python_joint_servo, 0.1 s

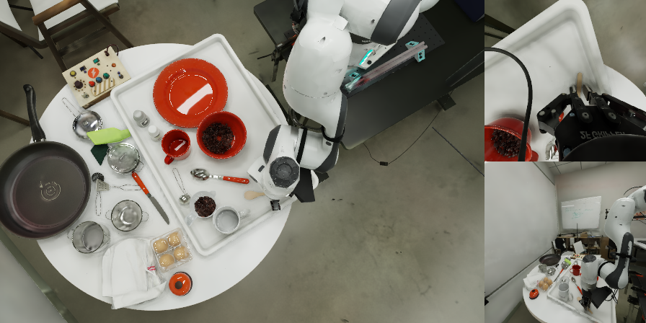R joints 20 41 8 -124 -20 165 71, 459 273 19, 0 0 -100, 43 91 0, 24. Camera 626 363 1158, -12 -19 -97, -86 51 0
arm.servo_j([0.351, 0.716, 0.136, -2.165, -0.354, 2.873, 1.238])
arm.gripper.move(0.024)

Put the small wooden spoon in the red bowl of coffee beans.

arm.servo_j([0.355, 0.733, 0.133, -2.151, -0.356, 2.876, 1.238])
